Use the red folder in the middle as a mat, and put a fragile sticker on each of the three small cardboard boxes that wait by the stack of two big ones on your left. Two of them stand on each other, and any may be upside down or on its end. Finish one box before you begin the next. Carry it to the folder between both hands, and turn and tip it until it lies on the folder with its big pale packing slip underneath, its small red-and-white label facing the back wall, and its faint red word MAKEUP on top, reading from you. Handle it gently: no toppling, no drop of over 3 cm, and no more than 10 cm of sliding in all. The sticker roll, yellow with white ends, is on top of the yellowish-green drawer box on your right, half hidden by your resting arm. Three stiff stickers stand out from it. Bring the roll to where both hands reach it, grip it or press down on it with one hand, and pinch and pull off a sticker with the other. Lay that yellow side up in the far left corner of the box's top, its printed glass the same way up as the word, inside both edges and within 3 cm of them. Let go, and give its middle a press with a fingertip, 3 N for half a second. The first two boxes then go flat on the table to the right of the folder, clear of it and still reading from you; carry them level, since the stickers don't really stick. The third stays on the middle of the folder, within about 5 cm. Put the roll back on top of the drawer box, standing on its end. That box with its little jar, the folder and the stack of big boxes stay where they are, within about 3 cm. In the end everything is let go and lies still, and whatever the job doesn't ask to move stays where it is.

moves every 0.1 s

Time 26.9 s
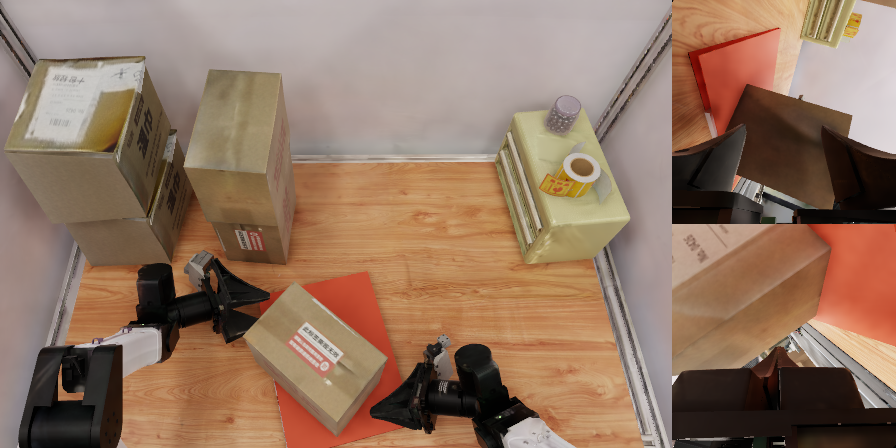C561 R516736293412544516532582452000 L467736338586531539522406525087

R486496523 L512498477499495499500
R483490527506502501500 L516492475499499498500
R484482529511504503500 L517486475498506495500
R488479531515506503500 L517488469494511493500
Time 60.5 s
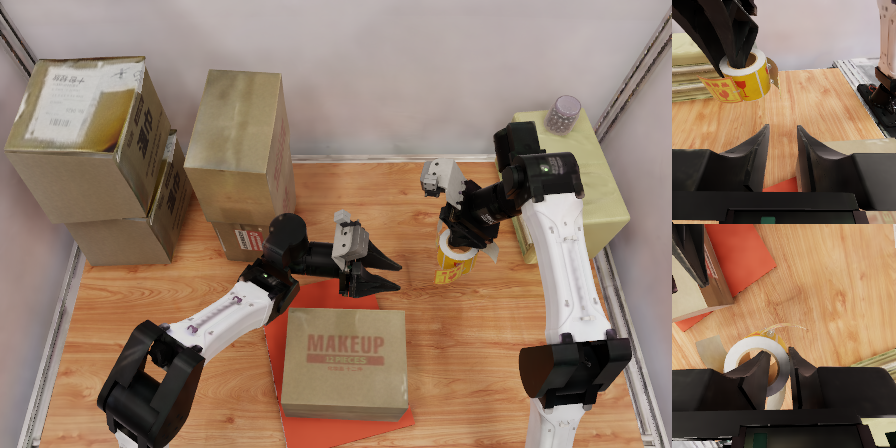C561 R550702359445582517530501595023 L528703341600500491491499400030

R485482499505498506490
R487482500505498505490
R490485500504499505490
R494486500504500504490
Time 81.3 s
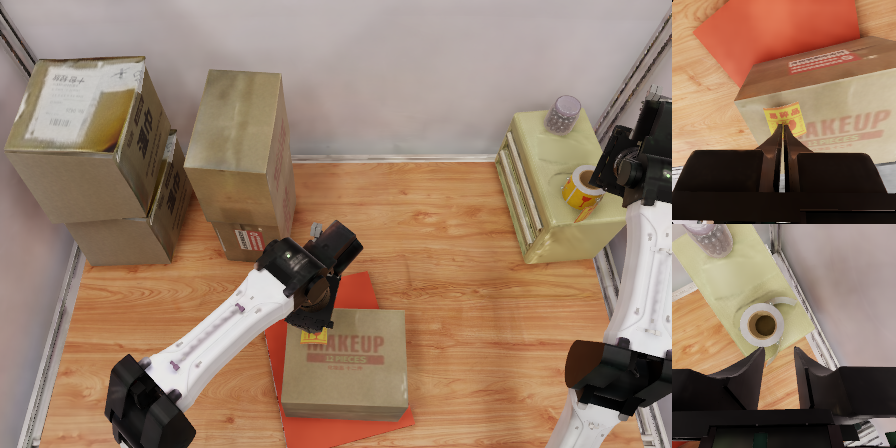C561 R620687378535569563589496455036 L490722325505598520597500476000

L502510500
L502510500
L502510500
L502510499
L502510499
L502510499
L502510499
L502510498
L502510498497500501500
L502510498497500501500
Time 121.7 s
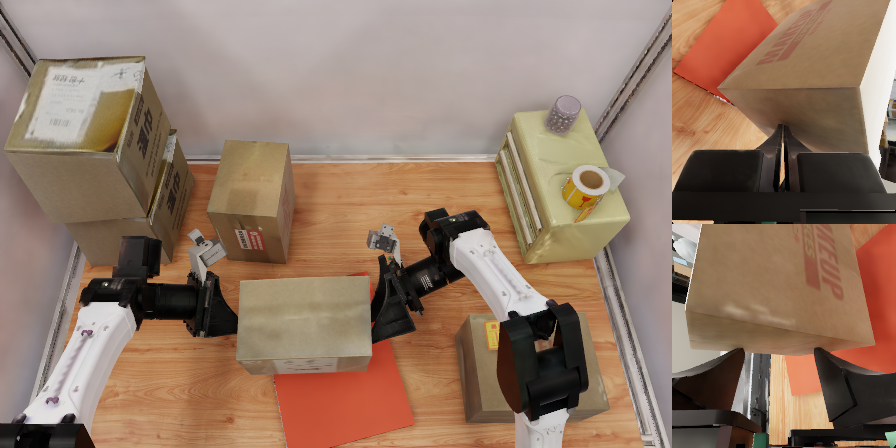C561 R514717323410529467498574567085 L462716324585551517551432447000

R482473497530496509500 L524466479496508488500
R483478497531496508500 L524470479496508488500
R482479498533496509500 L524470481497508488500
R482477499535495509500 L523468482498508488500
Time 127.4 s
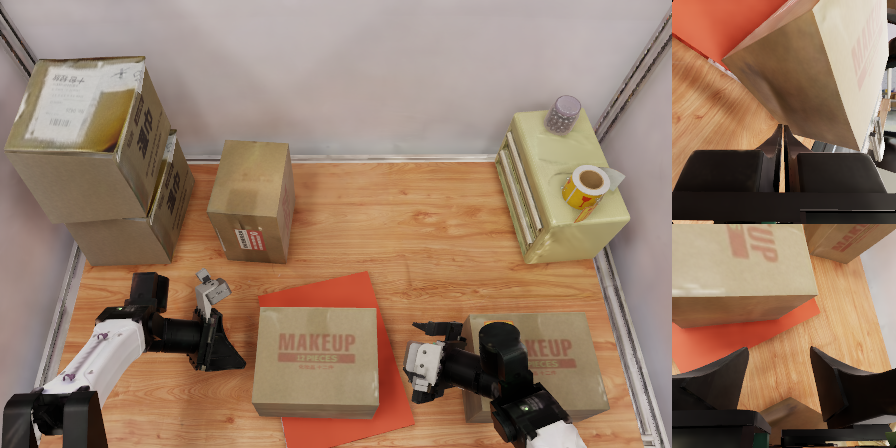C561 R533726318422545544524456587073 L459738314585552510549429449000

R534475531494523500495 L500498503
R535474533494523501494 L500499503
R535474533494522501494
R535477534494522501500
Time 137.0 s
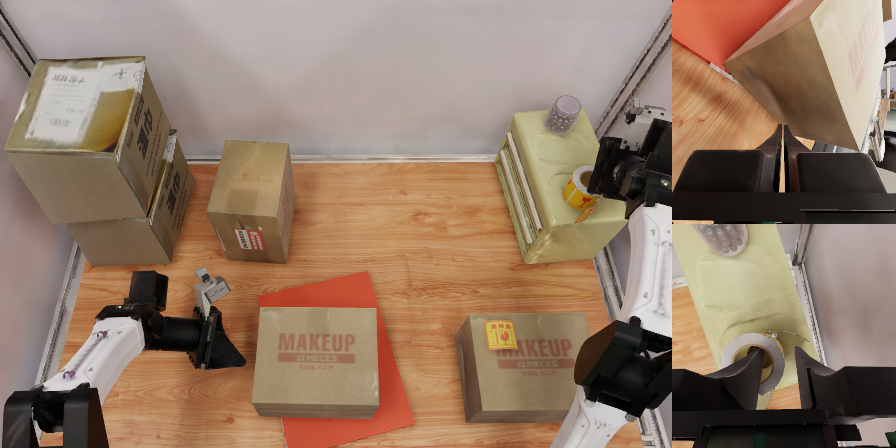C561 R625703389517566573598498479039 L459738315586551510548429448000

R501508498497500500500
R500506497
R500506497
R500506497
R501506497
R501506497
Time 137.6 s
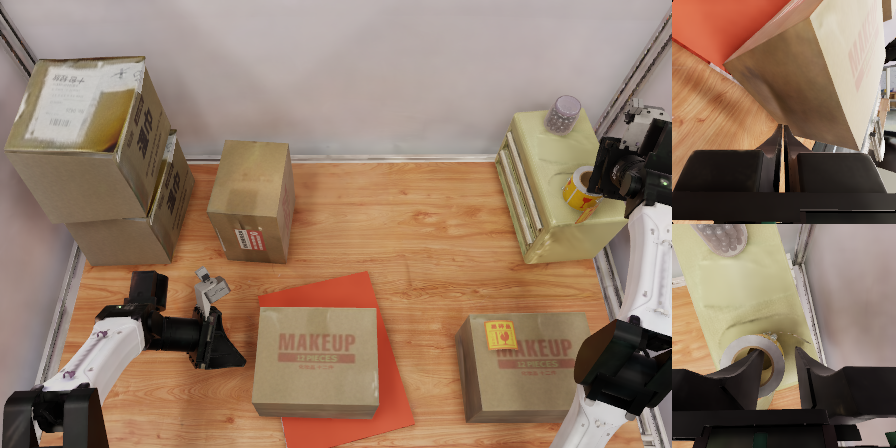C561 R625703390517566573598498479039 L459738315586551510548429448000

R500506497
R500506497
R500506497
R500506497
R500505498
R500505497
R500505497498500500467 L495486502502498500514
R500505497498500500467 L490472504503495500507
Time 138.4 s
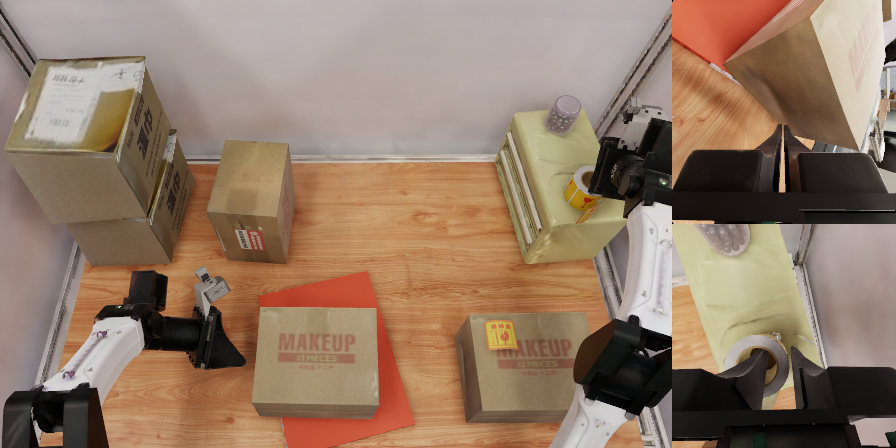C561 R624703390517566573598497480026 L458737316585551511549429449005

R502506497498501500477 L490469503503495500506
R501506497498501501477 L492460505507494500500
R500507497498501501477 L496456505509494501500
R501507497498501501477 L498462504507495501500
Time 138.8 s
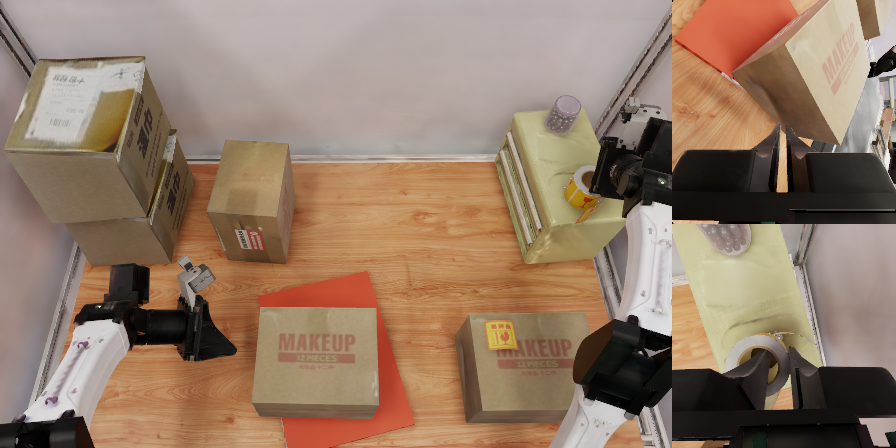C561 R624703390517566573598497480024 L456727319584550520552434446005

R500506496 L504460507510495502506
R500505496497501502490 L510460508510496502506
R500505496497501502490 L512466507509496502505
R498491490499500501490 L523461510513498502500
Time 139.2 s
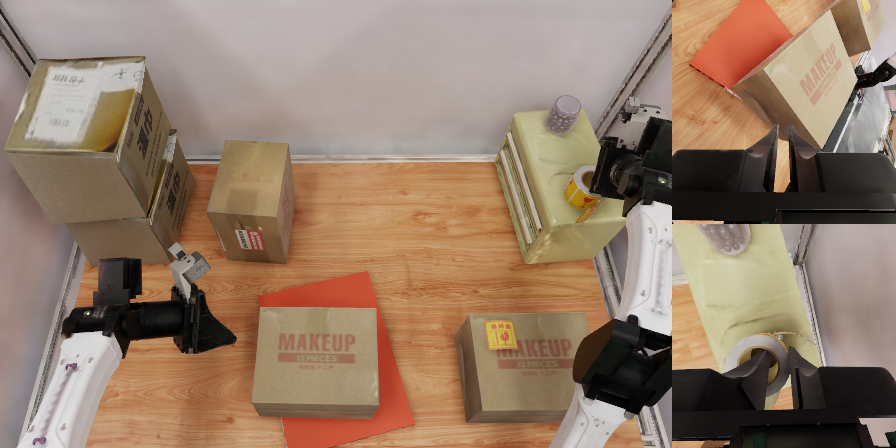C561 R624703390517567572598497480024 L457717321582550527555439443010

R496477485501500501490 L531459513516498502500
R486465474501499501490 L540458513518499501508
R475454464502498501490 L544457515519498500508
R462453461500496501478 L540462515518496498509
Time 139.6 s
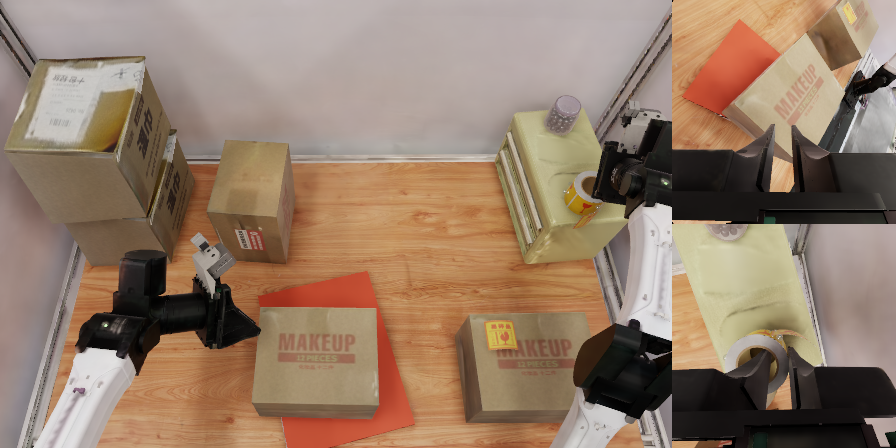C561 R624703386518570570598496479021 L468708322582548530555447435017

R453453466501494502480 L536467516516495498500
R448449477505492501480 L533469515516495497500
R457449489509493501480 L522475513513495498500
R457449490510493501490 L523475513514495497500
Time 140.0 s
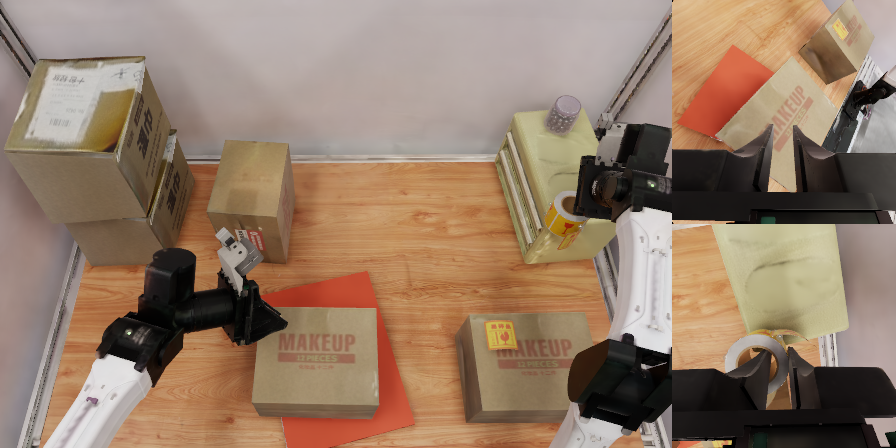C561 R612703375513579560599495485021 L479703323583545534555453431021

R459449491511495501490 L525474512514495496500
R453449489510494501490 L532471512516496496500
R448449488510494501490 L536471510516496495508
R444451487510494503490 L535471512517495495508
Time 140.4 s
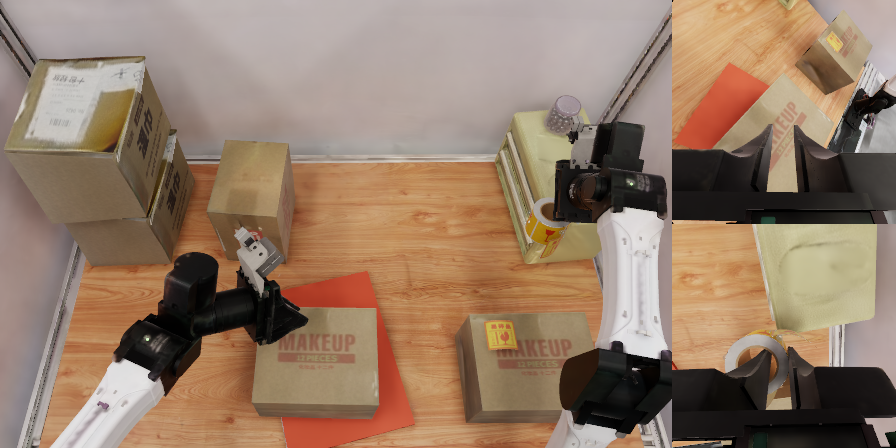C561 R599701371509583555600494494021 L488700324583541539555459427025

R445453487509495504490 L535472514517494494505
R462456490511498504490 L525476515514494495500
R463458490510499504490 L525478515513493494500
R462458490511499505490 L527477514513493494500
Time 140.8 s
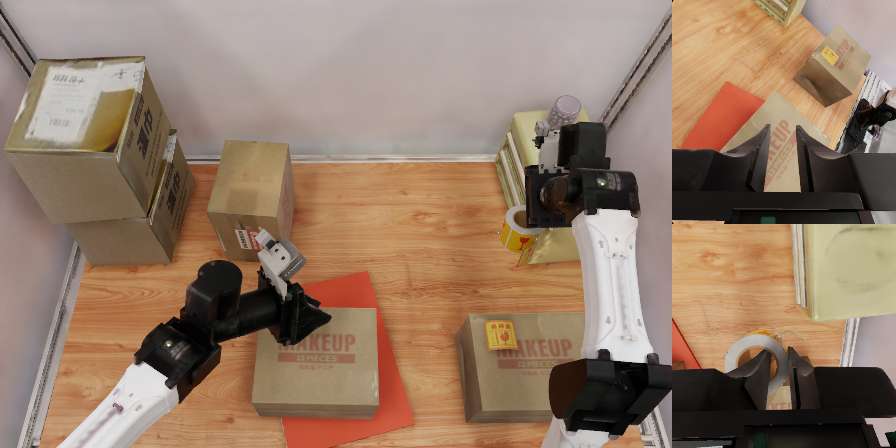C561 R587701367505586550600494500021 L497697325582536544556464425028

R453457488510497505490 L534475512514494493500
R460456491512498505490 L528477510512495494500
R458457490511497506490 L527475511513494493500
R459457489511498507490 L527472512514493492500
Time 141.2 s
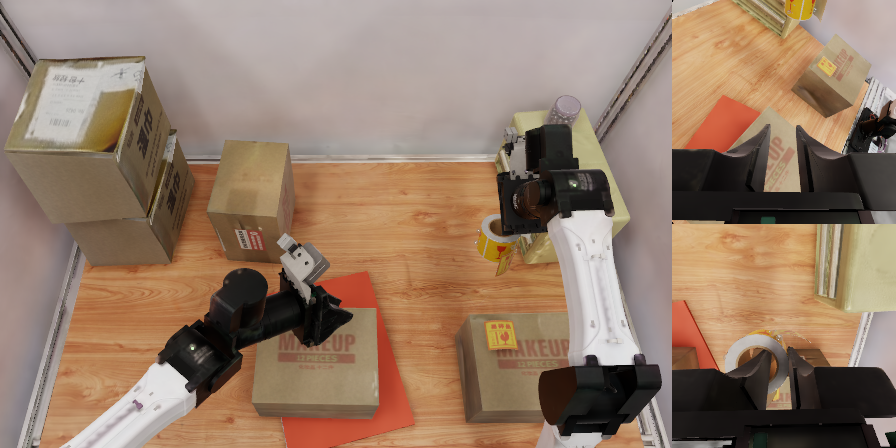C561 R576701362502589546600495506021 L505696326582532547556469424028

R454457487510498507490 L533471511515494492500
R463455491512499507490 L527473508512495492500
R459454491513498508490 L527473509512494492500
R458456491512498508490 L527471509513494491500
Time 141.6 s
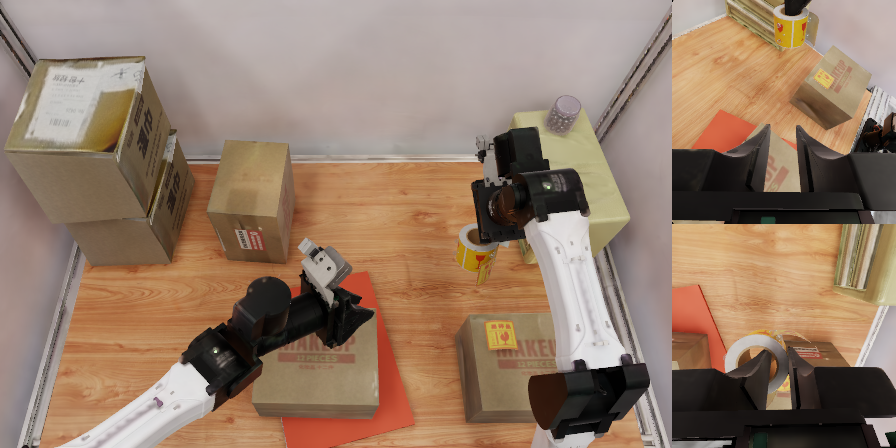C561 R566701358500591541599496511021 L513695326582527551557473422028

R455458489511498508490 L532470509514494491500
R461457491512499508490 L527473506512495492500
R463460494512498509490 L522475506511496493500
R470463496512499509490 L518475506510496493500
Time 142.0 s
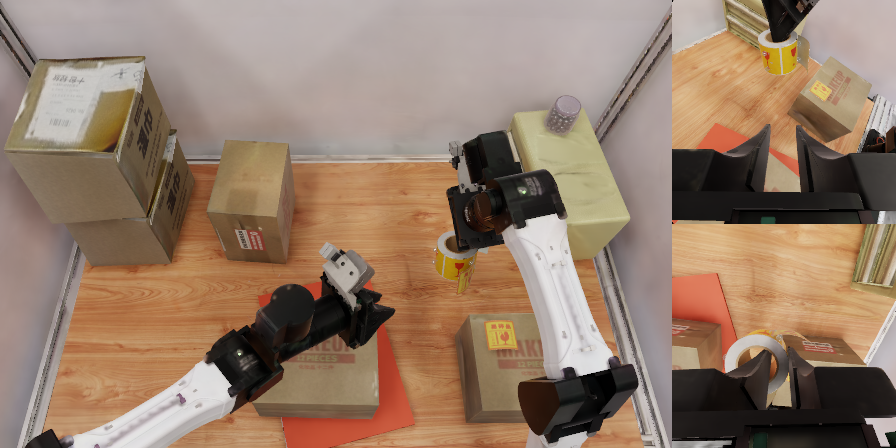C561 R556699354497592539599496516021 L520694327582523553557476422028

R472463499513499509490 L519476505509497493500
R474464500513500509490 L518478502508498494500
R474464501513499509490 L515480502508499494500
R476464502513500509490 L512480502508499495500
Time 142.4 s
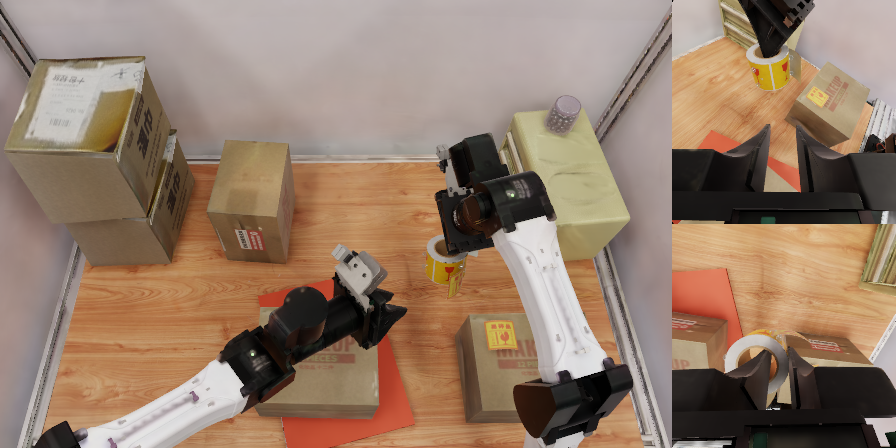C561 R551699352495592538598497519021 L525693327582520553557477421028

R479464503513500509490 L511479503508499494500
R480466503512501509490 L512479502508498495500
R480468503512500508490 L512480502508499495500
R480469504511500508490 L512480501507499495500
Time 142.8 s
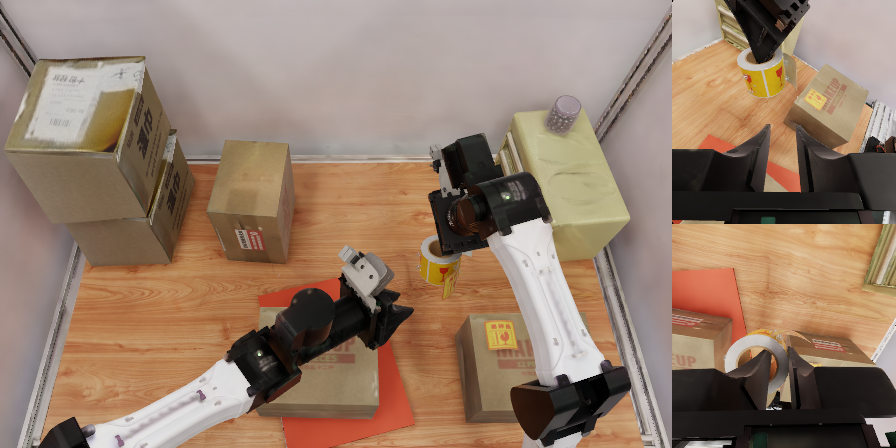C561 R549697351494592539598498520021 L527693326582519553557477421028

R483471505511501508490 L508481502507499495500
R486471506511502509490 L506481503507498495500
R488473506511502508490 L504481502507498495500
R489474506511502508490 L504481502507498495500
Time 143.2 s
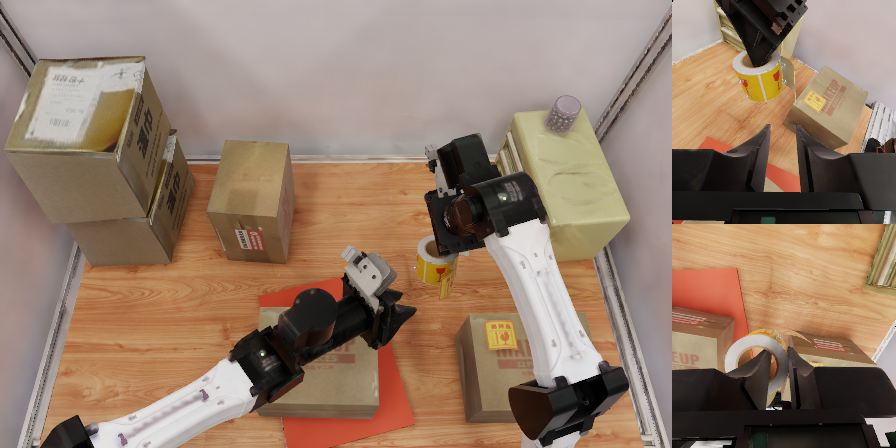C561 R547696351494592539598498521021 L528692326583519553556478421028

R489474506511502508490 L504482502506498496500
R489474506511502508490 L504482502506498496500
R489475506510501508490 L503484502506499496500
R490475506510501507490 L502487502504499497500
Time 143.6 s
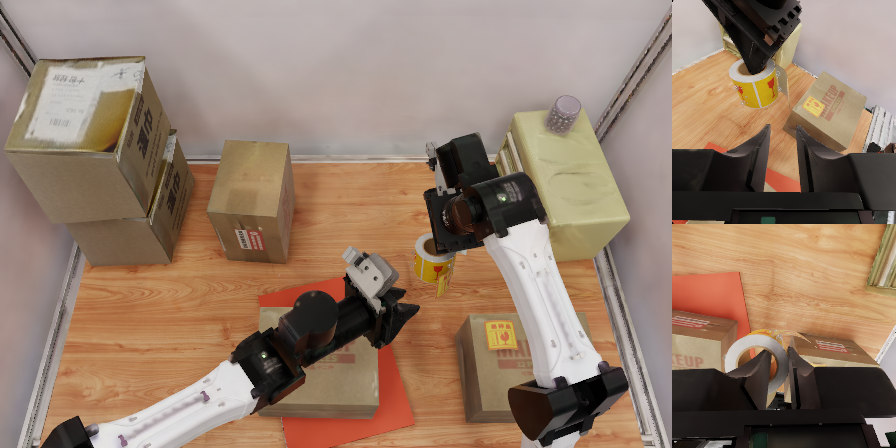C561 R546695352493591542598499519021 L530689327582515555557479420028

R493477504509500506490 L501492502503499498500
R495483501506499504490 L500496501
R497491500503499503490
hold
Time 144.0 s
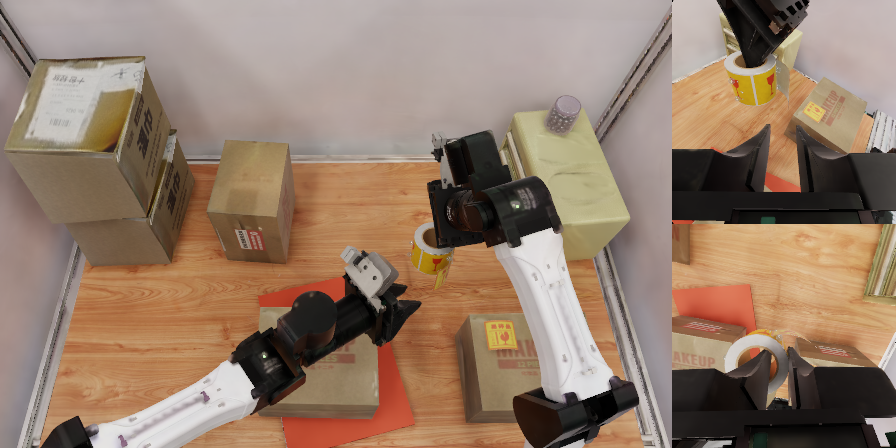C561 R545689352488586549598502519021 L530688327582512556557481420028

R499506501
R500507501
R501507501
R501507501
R501507501
R501507501
R501506501
R501506501
R501506501
R501506501
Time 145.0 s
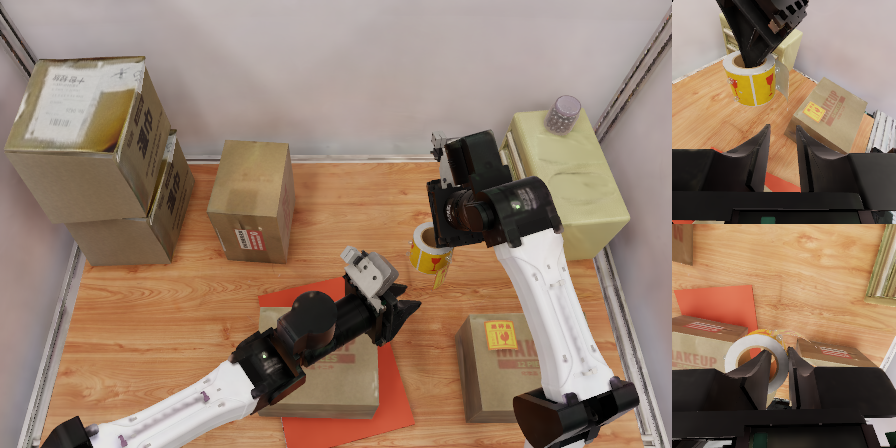C561 R544689352488586549598503519021 L530688327582512556557481420028

R501505501
R501504500
hold
hold
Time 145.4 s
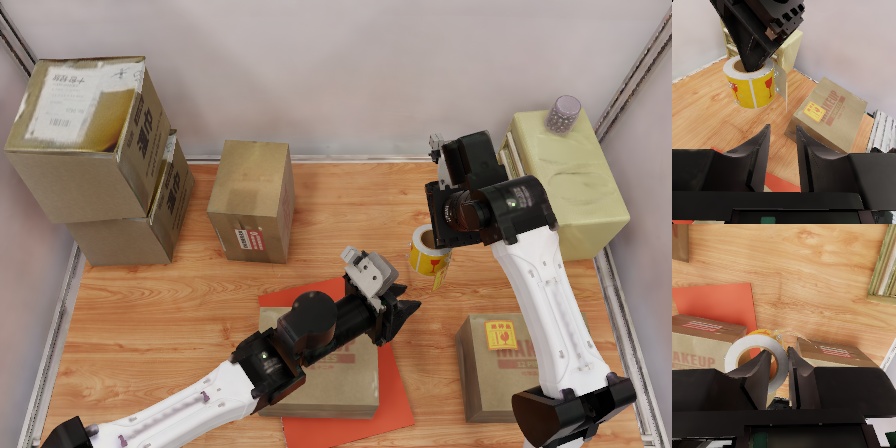C561 R544691353488587547598503519021 L530688327582512556557481420028

R500498500
R500497500
R500497500
R500497500
R500497500 L511503506500499501500
R500497500 L519506511500499503500
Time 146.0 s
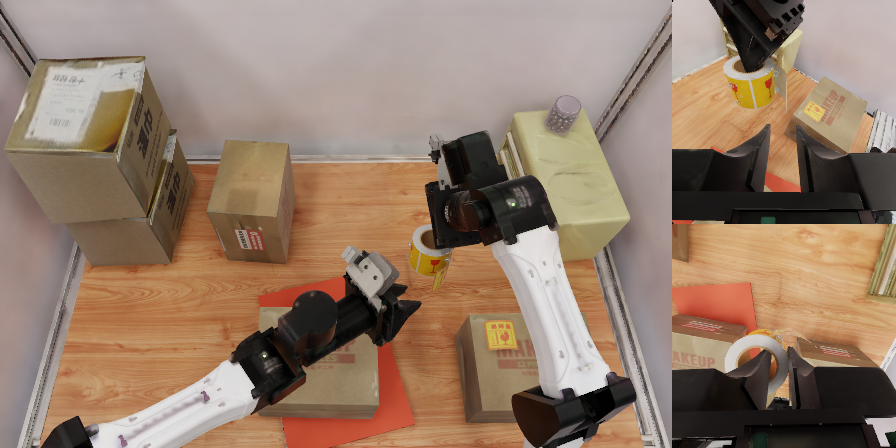C561 R544691353488587547598503519021 L531687328582512556557481420028

R501497500 L525509514500498504500
R500497500 L520516514500498505500
R500497500 L515517512500498505500
R500497500 L512512511500498503500
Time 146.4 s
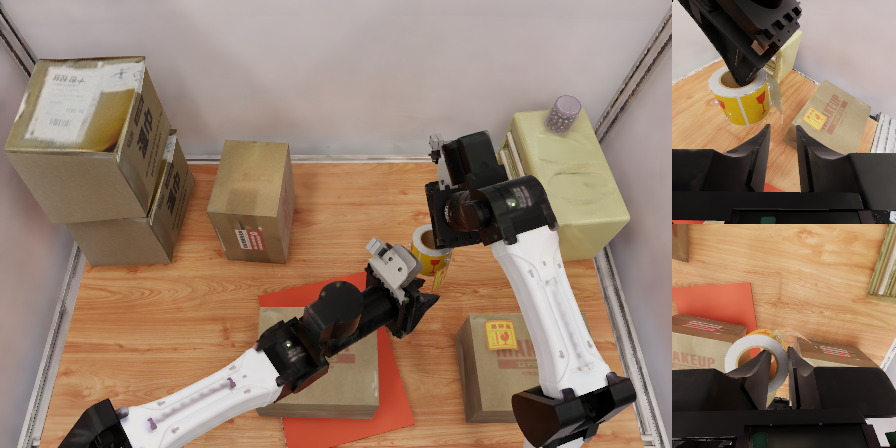C561 R544691353488587547598503519021 L538689331582514555557482420028

R500497500 L511507511
R500498500 L508506508
R500498500 L507507507
L507508507
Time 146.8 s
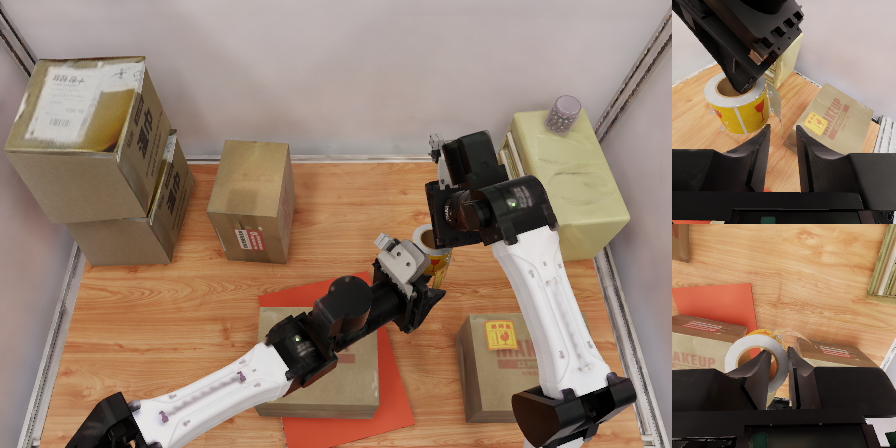C561 R544690353488587547598503519021 L540689333582514556557482420028

L508507508
L508508508
L507509508
L505508506
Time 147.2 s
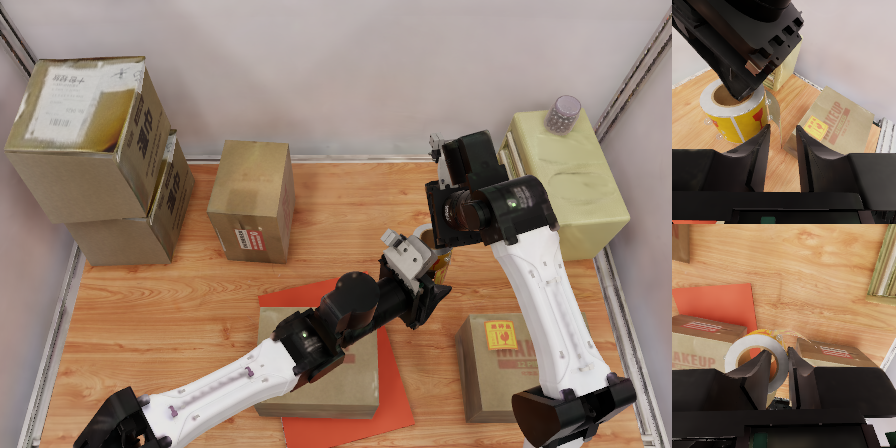C561 R544690353488587548598503519021 L542689334582513556557482420028

L503509505
L501508504
L501508503
L501508504
L501508504
L501507503
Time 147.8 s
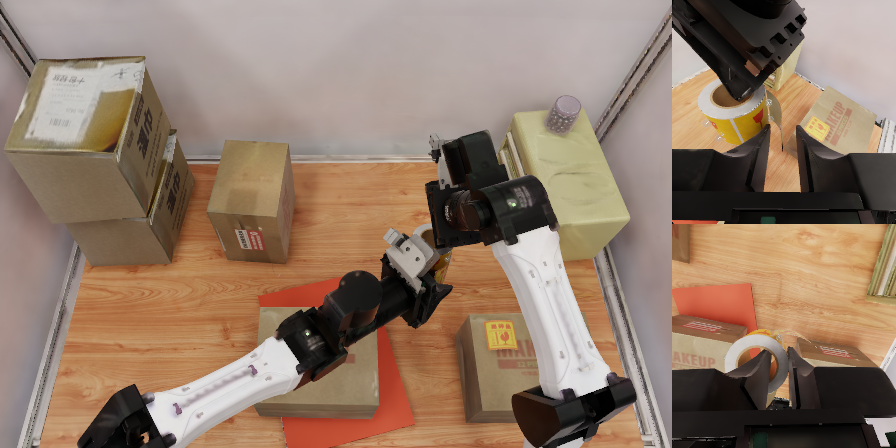C561 R544690353488587548598503519021 L543690335581514556558482421028

L500505502
hold
hold
L500499500500500500479
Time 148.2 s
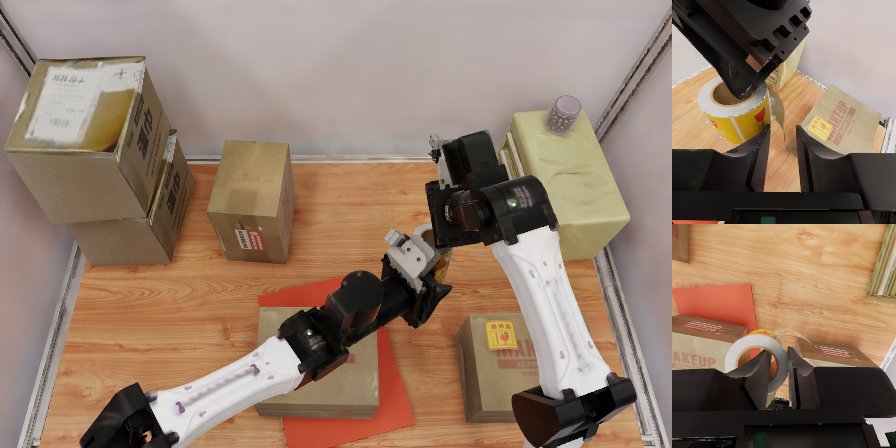C561 R544690353488587548598503519021 L543691335581515557559483421025

L500499500500501500479
L500500499500501500485
hold
hold
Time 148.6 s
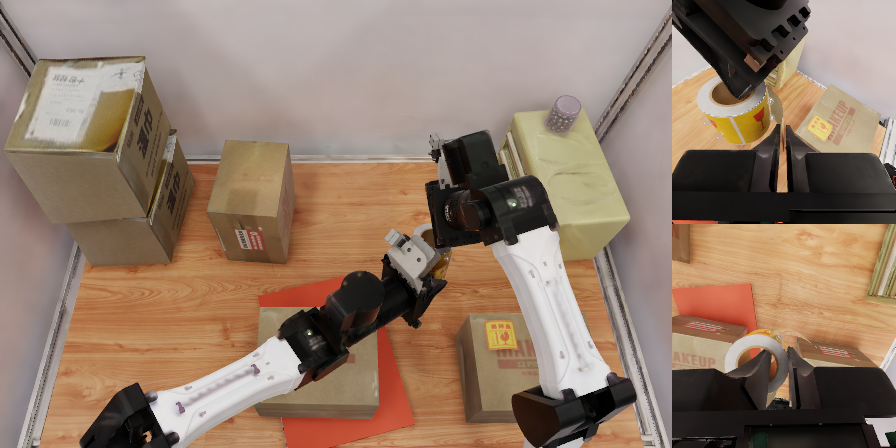C561 R544690353488587548598503519021 L543691335581515557559483421004

hold
hold
L500500500500500500496
hold
hold
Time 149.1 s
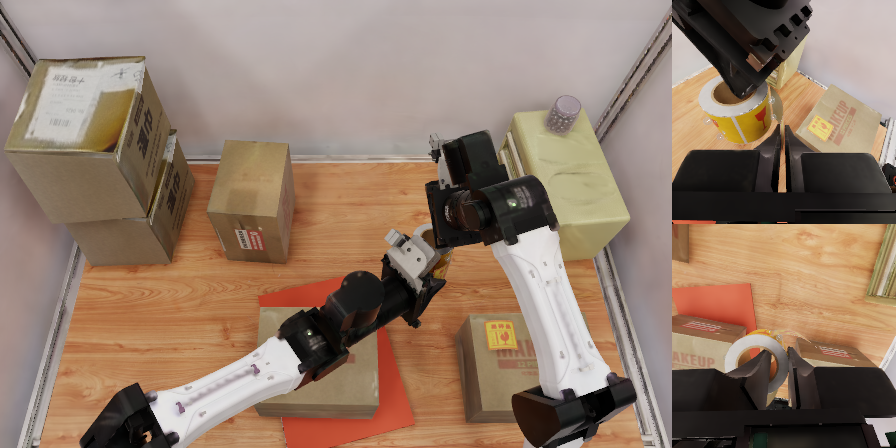C561 R544690353488587548598502520021 L543691335581515557559483421002

L499499499
L497498496
L494498493
L490497488
L486496482
L486496483
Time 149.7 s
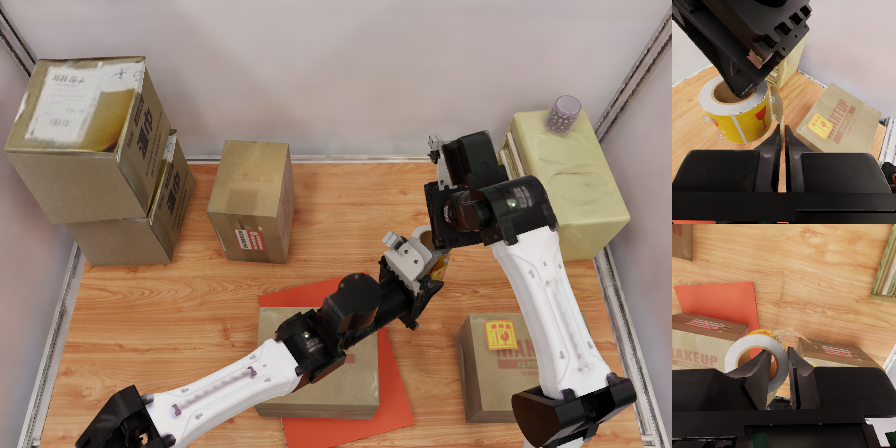C561 R543690352486588546598505520021 L541691334581515557559483421002

R502499501 L486495481
R505499504502501498490 L488494481
R506498505502501498490 L488493480
R506498505502501497490 L488493481
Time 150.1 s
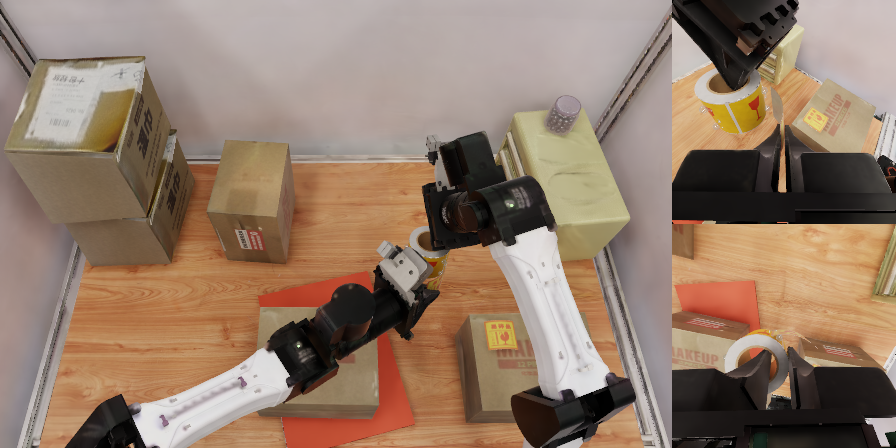C561 R543690352487587547598504520021 L540690330581515556558483420002

R503499503 L488493485
L488498487
R496504499 L488500488
R496504499 L488501489
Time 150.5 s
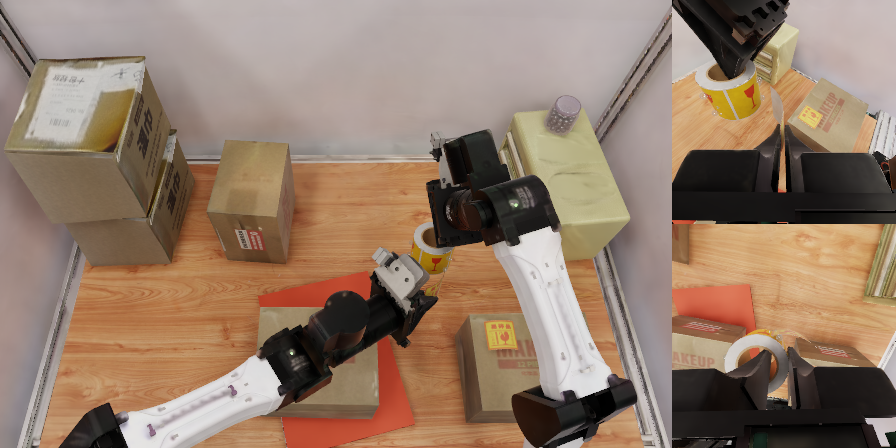C561 R545689353489587549598502519021 L538689327582515555557483420002

R496504499 L490500492
R497504499 L491500495
R497504499 L492500496
R498504499 L492501496
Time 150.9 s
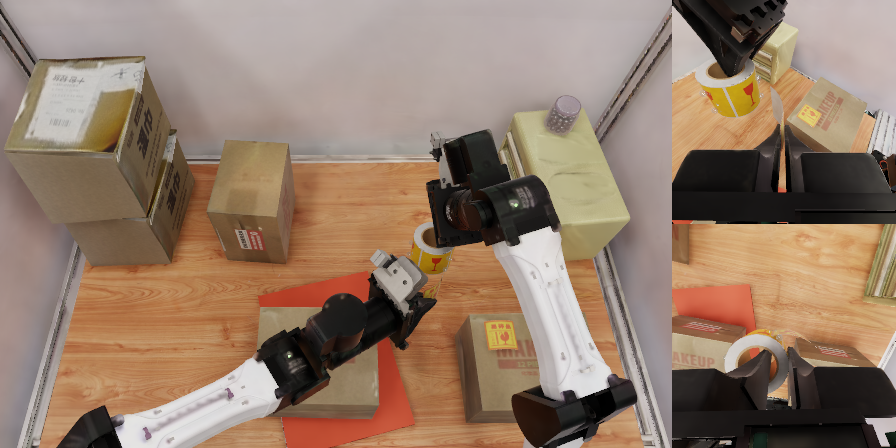C561 R545689353489587549598502519021 L538689326582515555557483420002

R498503499 L492501496
R499503499 L493500497
R499503499 L496499498
R500503499
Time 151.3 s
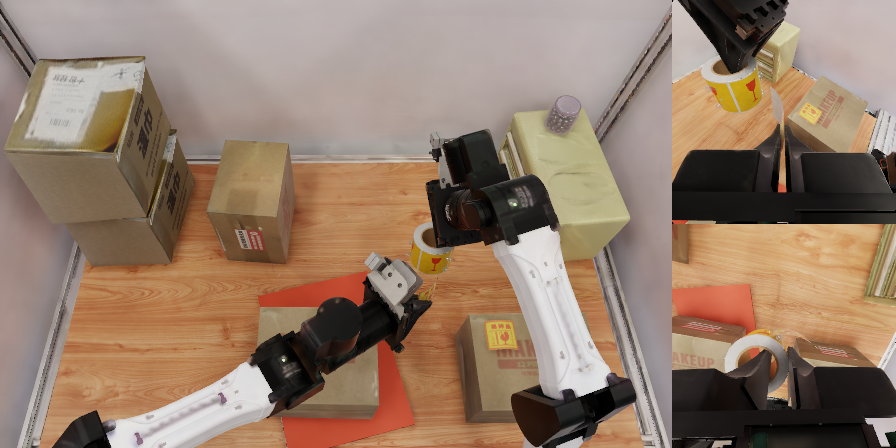C561 R544690353489587548598502519021 L536688325581515556558483420002

R499502499
L501503500
hold
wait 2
R514500506502505499490 L492508496492502500499
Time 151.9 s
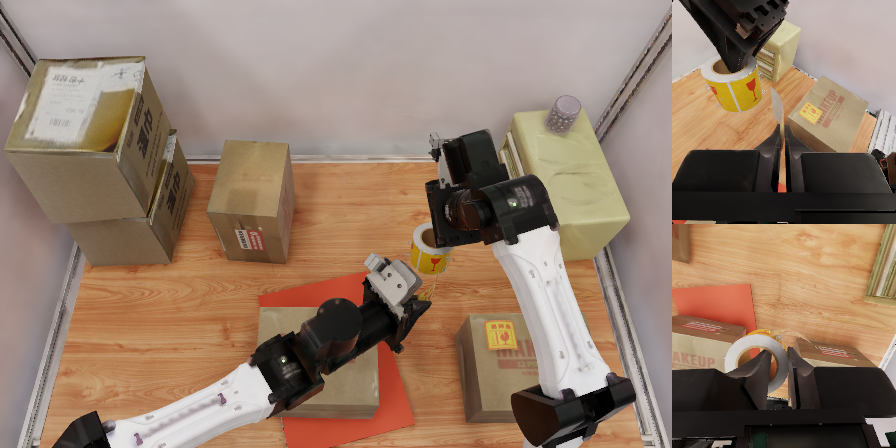C561 R544690353488587548598502520021 L536688325581515557559483421002

R528499512504509499490 L483515493486504500499
R532499515505511499490 L479518491484504500499
R540496517506514498490 L474513493480505499499
R543491518508515498490 L472509496478505498499
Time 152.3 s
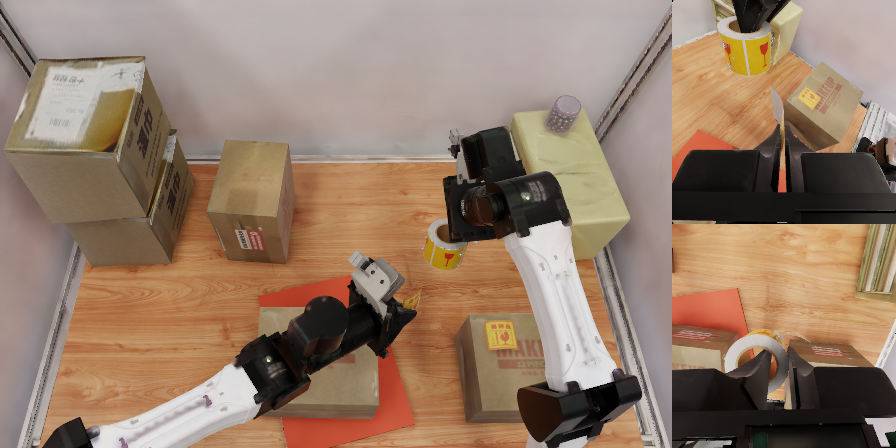C561 R553692356493587548599502511021 L530693323582523553558472423002

R535489515508513498490 L477507496480505499499
R539490516507514498490 L475510494478505499499
R541490517507515497490 L474513491476506500499
R535491515507513498490 L477512491479506500499
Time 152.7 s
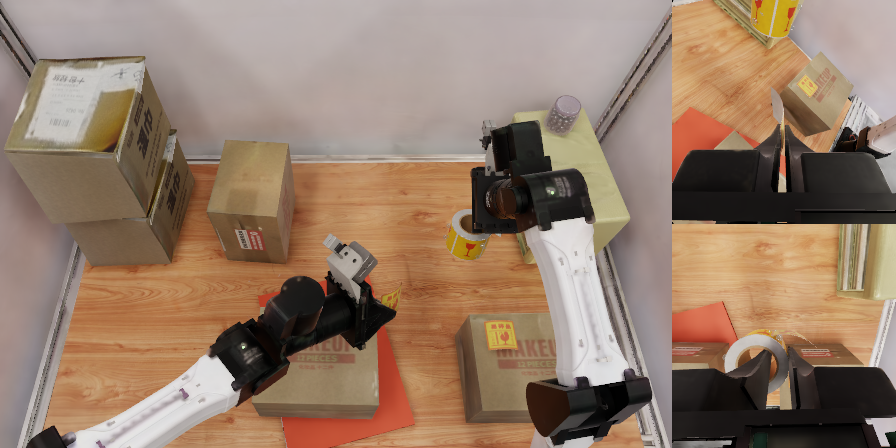C561 R562691359499586551600501501021 L523695324582530548557458429002

R540490519508514497490 L474511492478506500499
R541491521508515497490 L474511490476506499499
R536491520507513497490 L478510490478506499499
R540491522508515497490 L475509491478506499499
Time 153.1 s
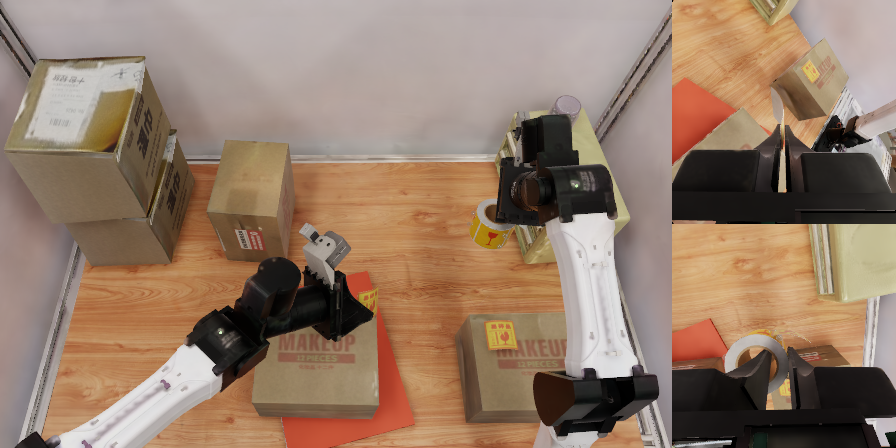C561 R574691364507584553599499488021 L513698324583540539556443440002

R542490522509515496490 L474509489478506498499
R536490519508513497490 L478505489481506498499
R541489520509515496490 L475504490480505498499
R544488522510516496490 L475506488479506498499
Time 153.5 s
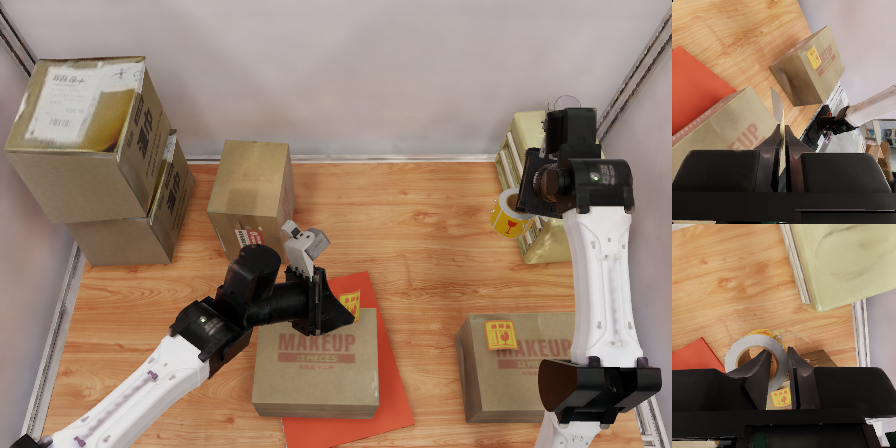C561 R584691368514582555597499477021 L506701323583546531555433451002

R538489519509514496490 L477504489481506498499
R542490520510515496490 L475504491480505497499
R545490520511516495490 L475504490479506496499
R539489518510514496490 L479503491482506496499
